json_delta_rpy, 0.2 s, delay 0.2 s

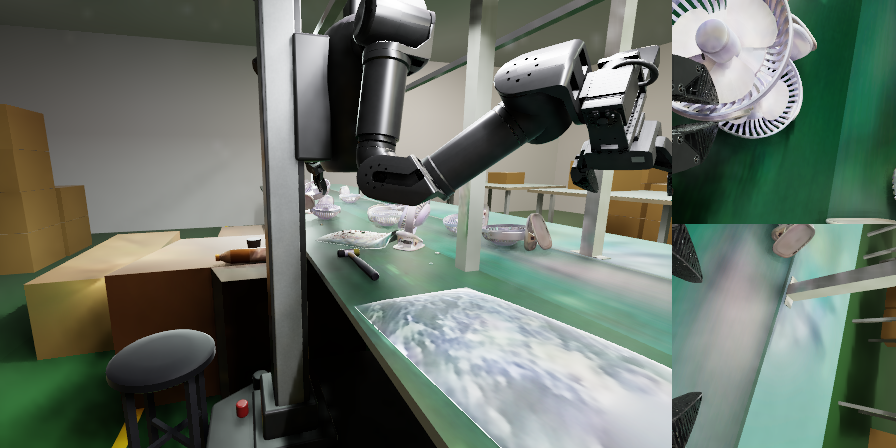R 378 -437 210, 75 32 -58, 39 -92 0, 92. L 60 644 142, 32 39 -87, 33 -90 -28, 14. Camera -282 -860 264, 26 95 -18, 96 -26 -1

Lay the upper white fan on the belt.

{"left": {"position": {"x": 0.6, "y": -1.5, "z": -2.2}, "rotation": {"roll": -0.3, "pitch": 0.0, "yaw": 0.0}, "grip": 0.00}}
